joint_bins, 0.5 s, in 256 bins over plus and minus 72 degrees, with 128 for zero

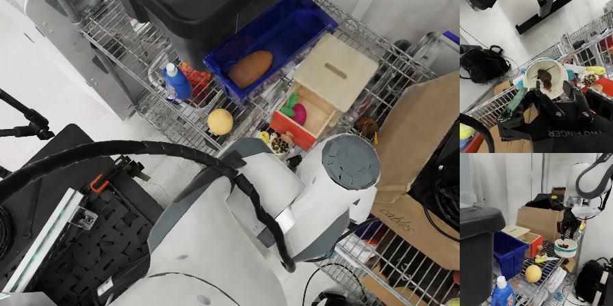R joints -45 36 24 -116 -27 148 26, 561 -206 104, 2 -2 -100, 46 89 -1, 56. Camera 393 -163 821, 18 18 -97, 70 -72 0

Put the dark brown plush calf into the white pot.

127 120 130 125 134 124 124 255
